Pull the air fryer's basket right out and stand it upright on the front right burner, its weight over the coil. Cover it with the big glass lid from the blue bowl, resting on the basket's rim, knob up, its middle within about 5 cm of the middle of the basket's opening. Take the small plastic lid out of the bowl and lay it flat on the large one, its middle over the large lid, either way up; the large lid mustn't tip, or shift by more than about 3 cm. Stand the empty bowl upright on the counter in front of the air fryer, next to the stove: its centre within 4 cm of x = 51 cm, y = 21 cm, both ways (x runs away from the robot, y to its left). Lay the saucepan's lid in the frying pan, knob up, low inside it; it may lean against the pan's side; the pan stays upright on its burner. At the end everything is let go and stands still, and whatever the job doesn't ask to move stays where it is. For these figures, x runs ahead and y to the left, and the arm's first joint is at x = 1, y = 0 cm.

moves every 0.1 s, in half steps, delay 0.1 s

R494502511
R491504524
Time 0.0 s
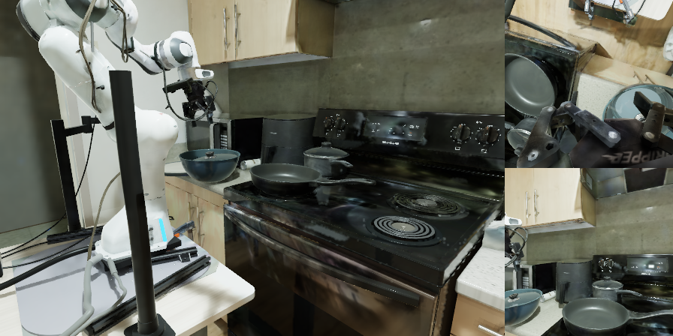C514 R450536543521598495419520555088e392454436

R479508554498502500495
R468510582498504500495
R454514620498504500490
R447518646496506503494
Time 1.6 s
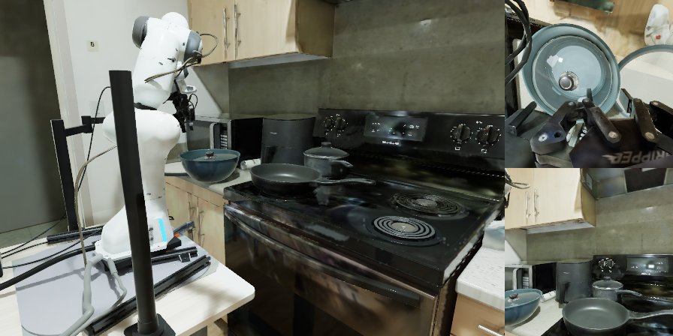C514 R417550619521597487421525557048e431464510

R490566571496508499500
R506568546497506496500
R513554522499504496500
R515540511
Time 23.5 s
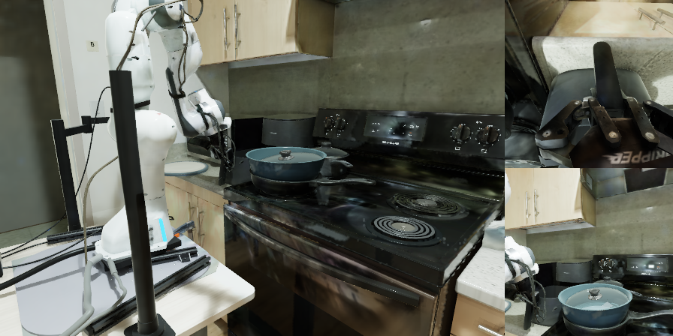C514 R471580572531590529433500574035e426447475

R497492495
R504494497
R509494502
R511494506
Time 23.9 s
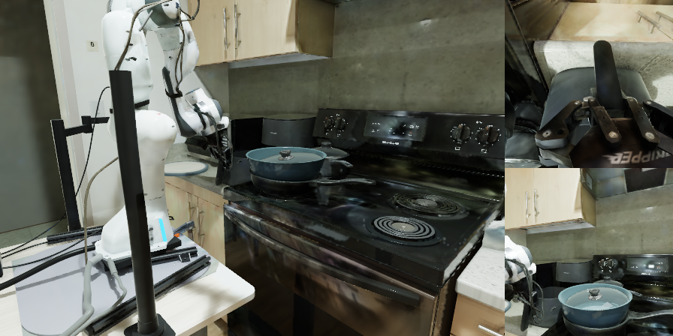C514 R469580570532590529432500574035e424447473

R511494506
R511494506
R511494506
R511494506
R509494506
R508496507
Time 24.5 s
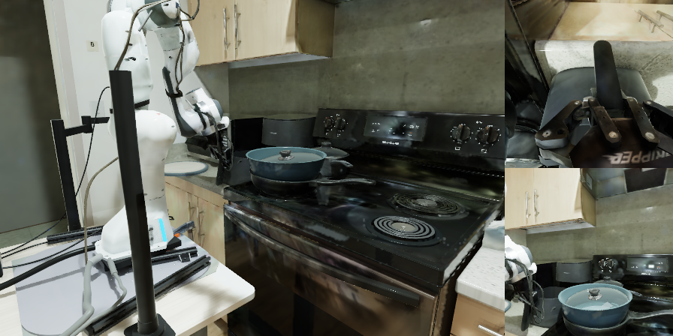C514 R470579570532590529433500574035e424447473

R504496507
R501498506
R501498506
R501500504
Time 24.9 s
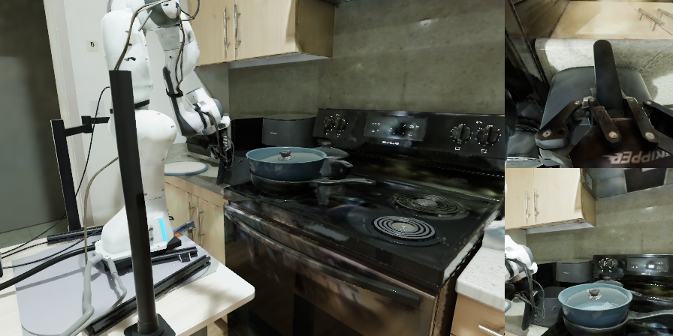C514 R470579571532590529433500574035e424447473

hold
hold
hold
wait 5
R496502501500498500536
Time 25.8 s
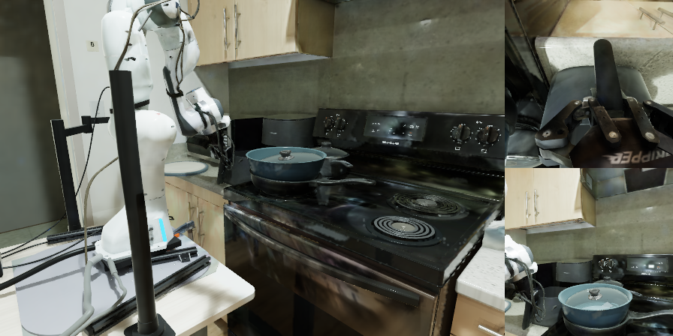C514 R471579571533590529433500574035e424447473

R496502501500498500536
R493492497500498500536
R488484490500500502527
R474464473498502502515
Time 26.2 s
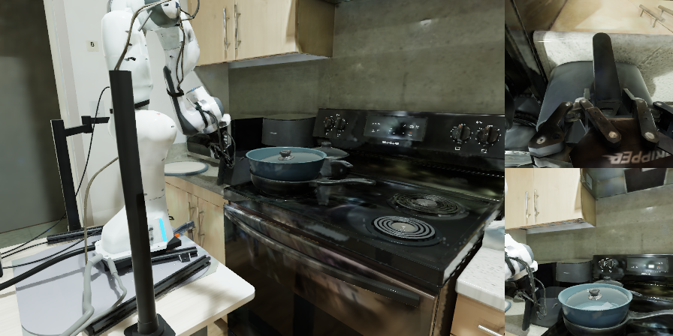C514 R471576573533589531431501572067e423446471

R464442456497504505500
R456426448495506505500
R452418445493506506500
R461430469488506513500
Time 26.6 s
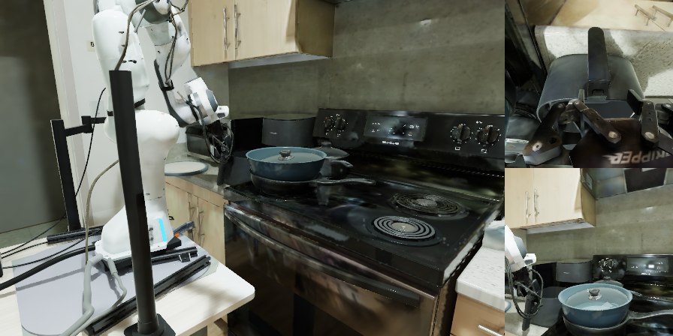C514 R468564573533589530431501572071e418446463

R474450495484506520500
R493472544476504532494
R508488588467504540494
R520506627462504543491
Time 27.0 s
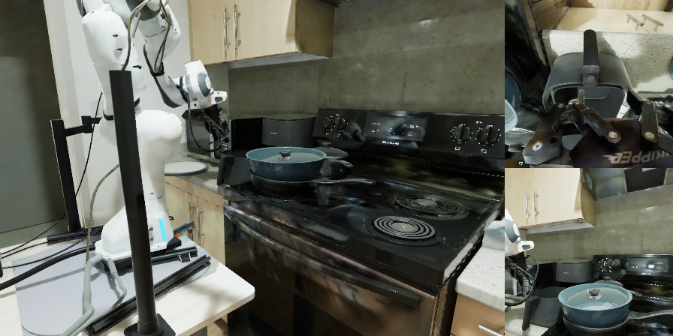C514 R466552575525594523431500573064e418446459

R527522656460504543500
R529548659463504538500
R529564655468502533500
R524576636477502525500
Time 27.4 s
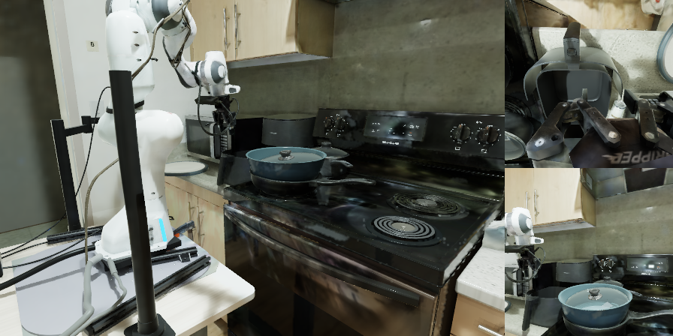C514 R470549596509599508432501573061e426449480

R521578618482504520500
R512568587487504515500
R507558562491504514500
R497546535494504511500
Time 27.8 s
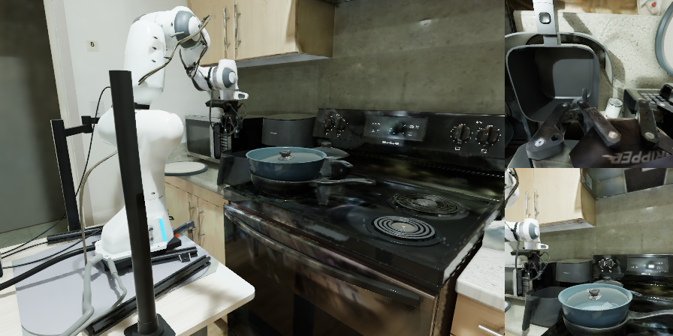C514 R475555611505600502432502573061e433456499

R491538514494504511500
R488532501494504511500
R485532495494504511500
R485534495496502511500
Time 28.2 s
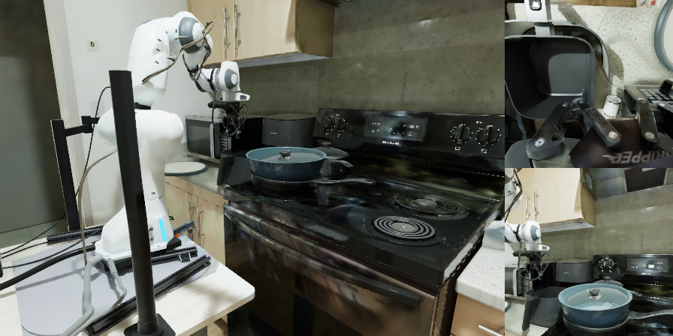C514 R476555614505600502432502573061e434459503

R484536493496502511500
R489534494496502509500
R495526495497502505500
R499514496
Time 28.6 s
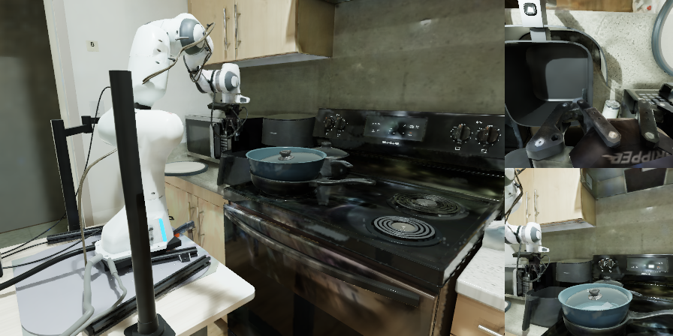C514 R473560613500600500432500574061e434460504

hold
R502494500
R500492500
R500492500
R500494500
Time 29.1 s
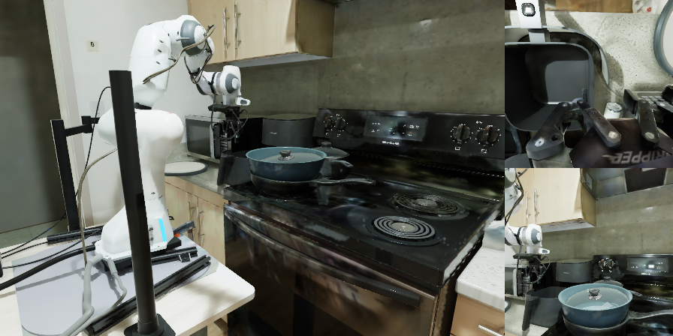C514 R474561613500600499433500574061e435460504

R500496498
R500496498
R500496498
hold
hold
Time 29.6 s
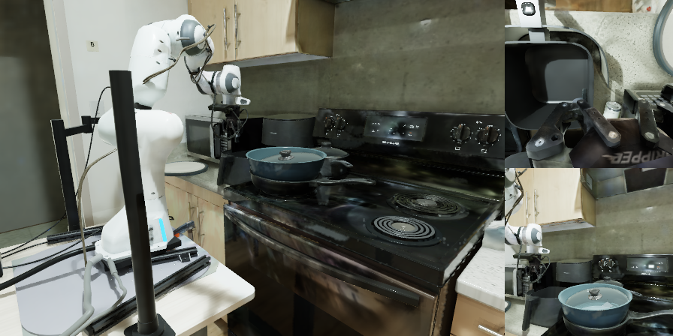C514 R474560613500600500432500574061e435460504

hold
R499502496
R497502496
R498514492
R499524488
R501548484
R501566485502498500500
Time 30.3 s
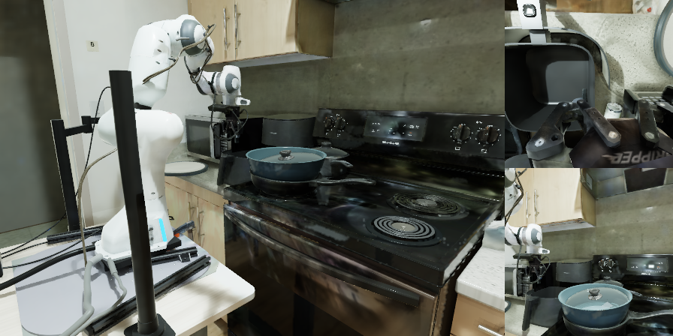C514 R474562612500600499432501574061e435460504

R502580491
R502588498
R501580506
R500572510
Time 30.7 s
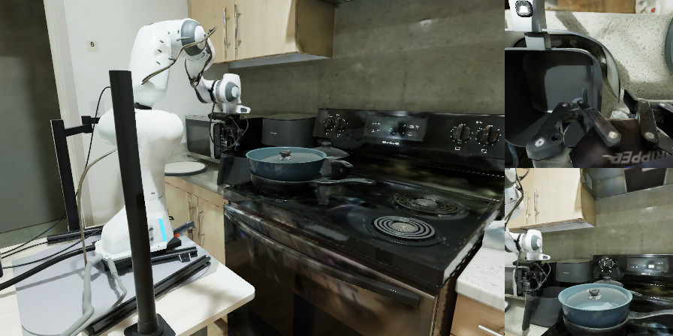C514 R474573609500600499432501573061e435461505

R501558512
R501550514
R502534512
R502522512
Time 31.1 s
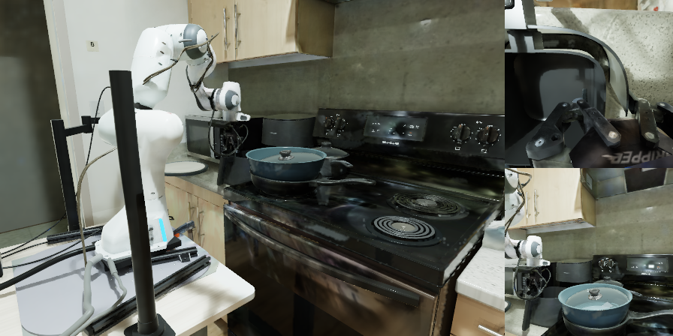C514 R474579609500600499432501573061e436463508

R502514512
R502510512
R501510512
R500510510
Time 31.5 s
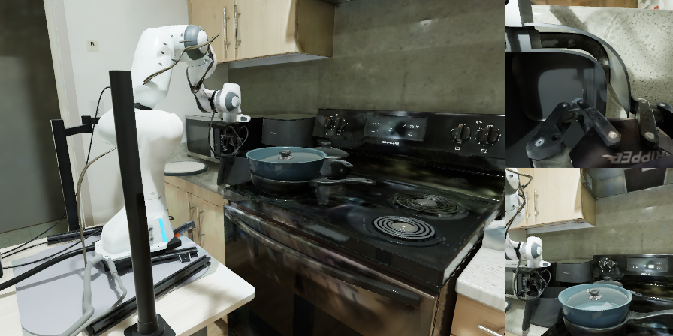C514 R474580610500600500432500573061e437463508

R502510508500500500460
R501506506500500500460
R503502505500500500460
R504500501498500500460
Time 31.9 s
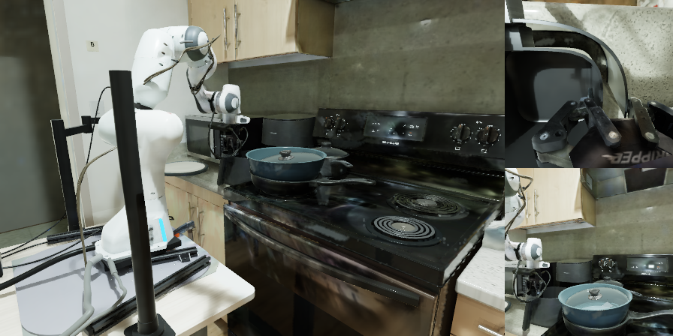C514 R473581611500600501432499573037e437464509

R508500498498500500463
R508500498498500500464
R506500499498500500464
R505500497
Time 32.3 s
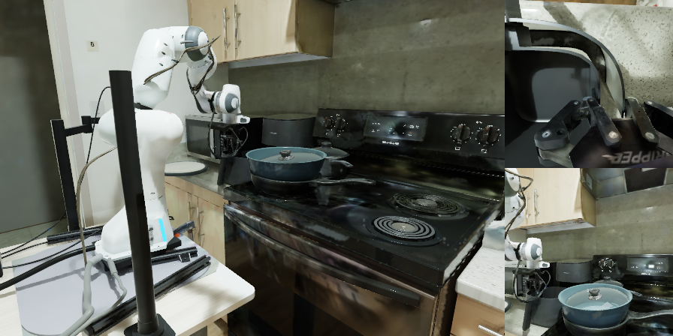C514 R474581611500600501432499573037e437464509

R504500497
hold
hold
hold
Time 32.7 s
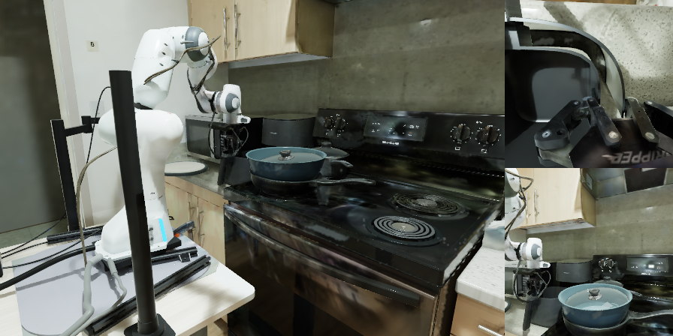C514 R474581611500600500432500573037e437464509

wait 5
R495490497
R487478497
R479460496
R471442496
R464406495
R460370496
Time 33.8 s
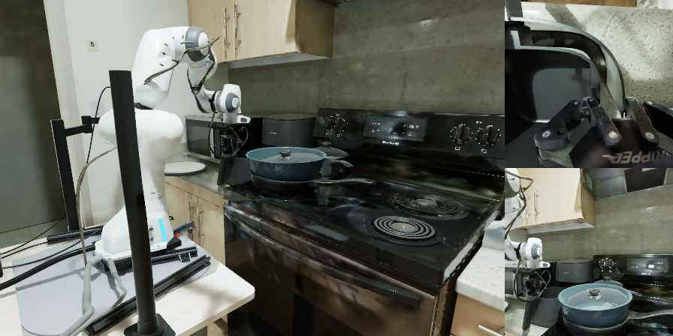C514 R473581610499600498431500573037e437463508

R457326499
R453298500505502497490
R453282500505502495490
R453282498505504495490
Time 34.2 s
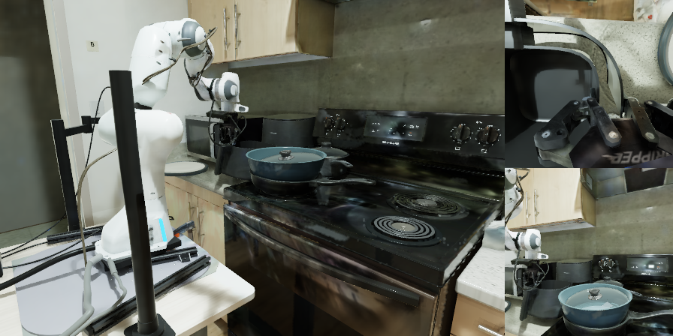C514 R469561610498600497430500571038e434459503

R454288497505506495490
R454296497505506495490
R458304496505506495490
R461308498507508494490
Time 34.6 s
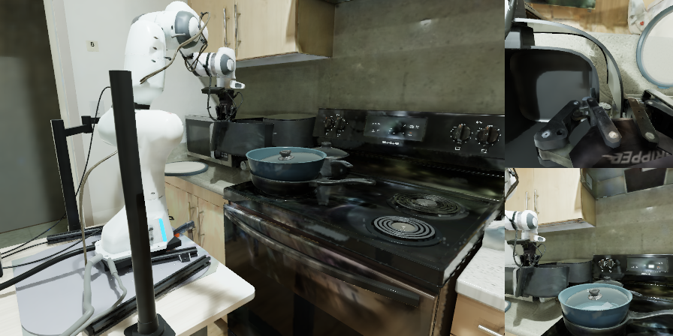C514 R465536609497600497429500571038e431455497

R475322489507508494490
R485336479507508494490
R511360455505510495490
R532378436505510495490
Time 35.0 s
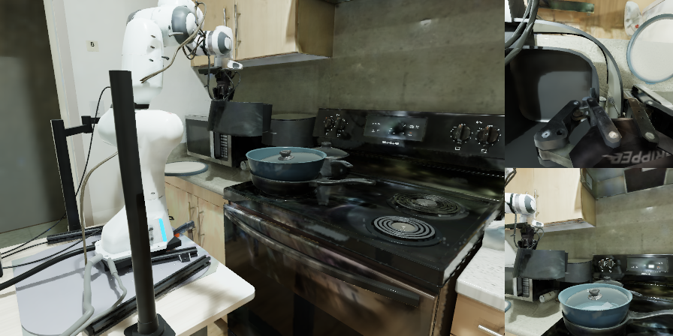C514 R464516606497600497430500571038e430453493

R564408407505510495490
R586430386507510494490
R599450367507508494490
R602464354507508494490
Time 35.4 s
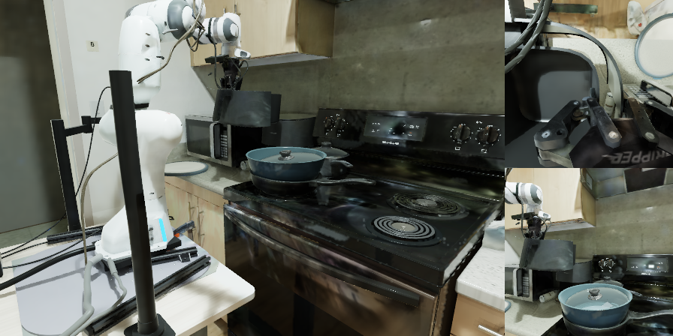C514 R478509593498600497433501575038e431450486

R597470351507506494490
R596472355509506494490
R595472359509506492490
R596474365510506490490
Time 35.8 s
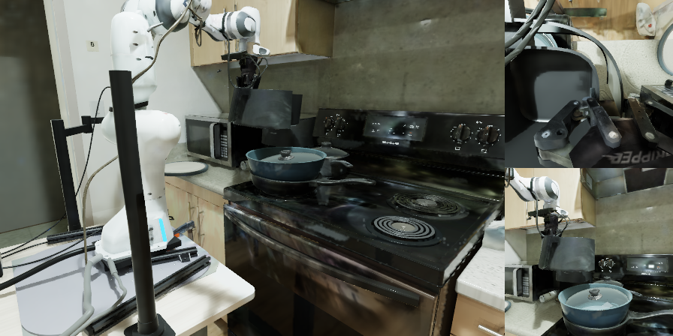C514 R497509570495600495436501577038e430448476

R597474367510506490490
R599474369510506488490
R602474364508506488490
R606474363507506486490
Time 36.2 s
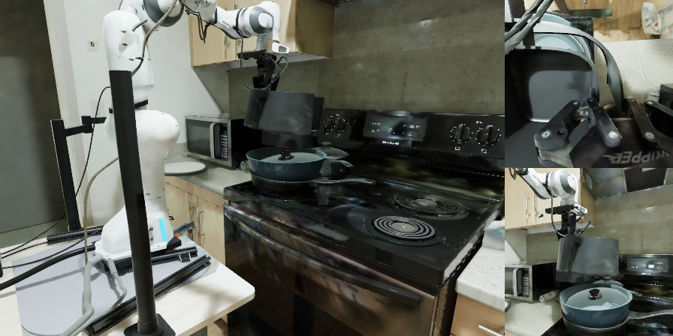C514 R514511548493600497438498579038e430447469

R609474359505506485490
R611474358505504485490
R611474356503504483490
R611476356503504483490
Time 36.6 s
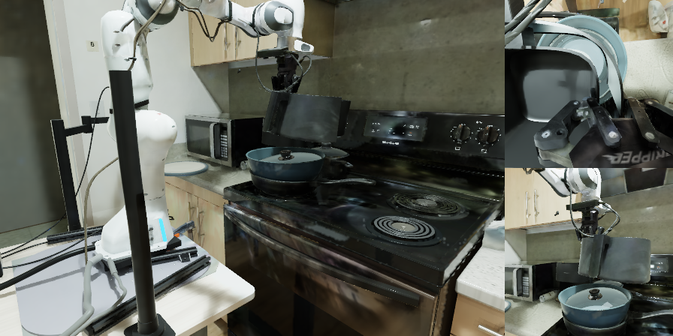C514 R531512524493600499441497580038e432447465

R615478357501504484490
R620480360501504484490
R626480361499504484490
R635478363499506486490
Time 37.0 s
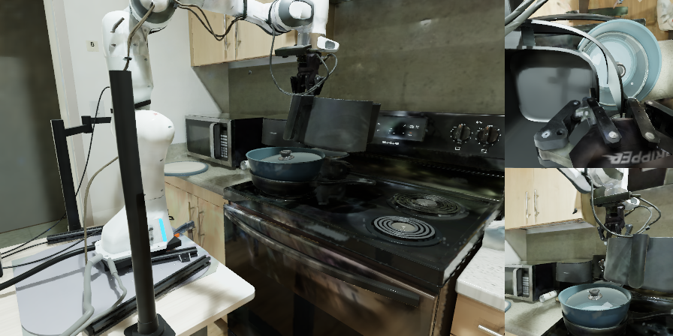C514 R546515499494600500442496582038e436447463

R640474368499506486490
R645474372499506486490
R640482381499504486490
R636492388497504486490
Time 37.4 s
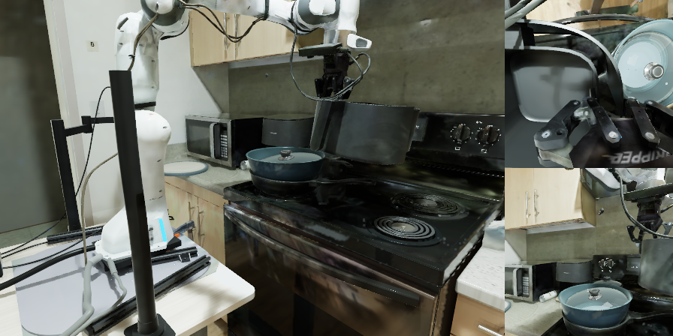C514 R562517475495600501445496583038e446450466

R618508410498504488490
R602518430498504488490
R586530453498502488490
R575536468497502486490
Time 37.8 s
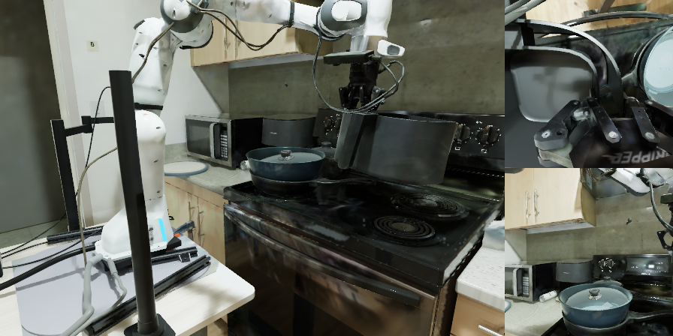C514 R574527459493600501446496584038e458456468

R565542480499502484490
R557544488499502484490
R546532496499502484490
R535518503501502484490
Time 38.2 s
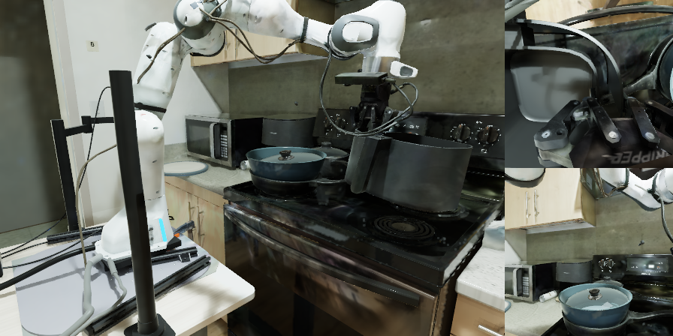C514 R579540454493600499446497584038e465460470

R528492508501502484490
R525472513501502484490
R523458514503502483490
R523454514503502483490
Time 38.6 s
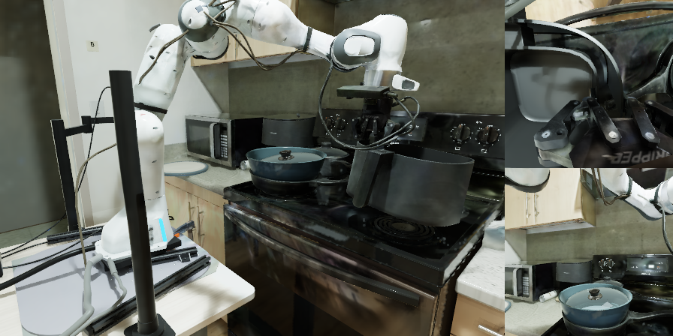C514 R580545454493600499446497584038e467461470

R523454514503502483490
R523454514501502484490
R517456513501502485490
R507466513502502491490
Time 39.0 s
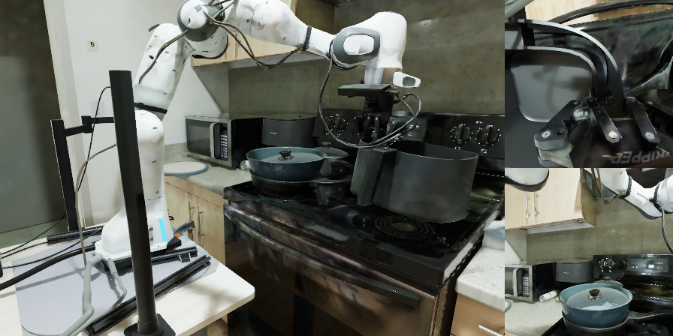C514 R583542454498600500445499584038e466460470

R500480508
R497496505
R496508501
R496514499
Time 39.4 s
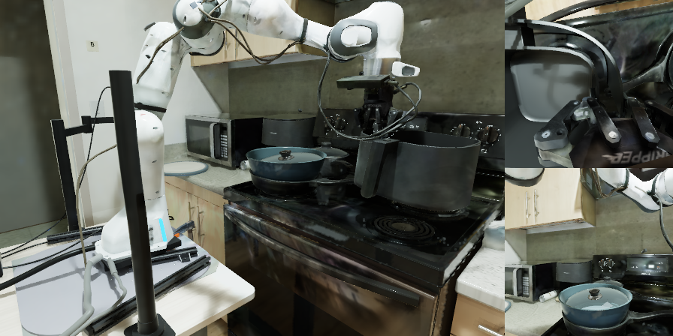C514 R583538456501600501446499584038e464459469

R498510498
R502506498
R505500495
R507498494
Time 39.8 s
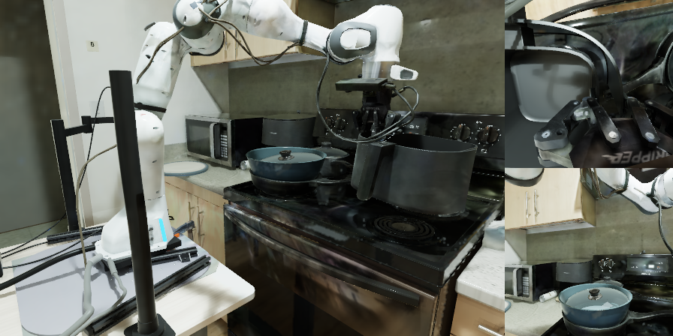C514 R582539456500600501447499584038e464459470

R505498495
R505498495
R503500495
R503500495
R503514495
R503528495
R503560495
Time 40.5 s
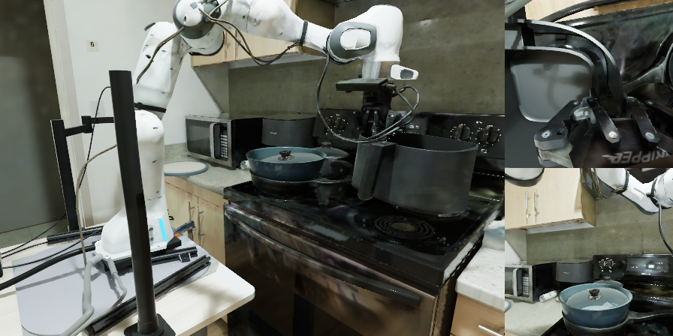C514 R583540456500600501447499585038e464459470

R502588498
R498606498
R495614503
R495598505
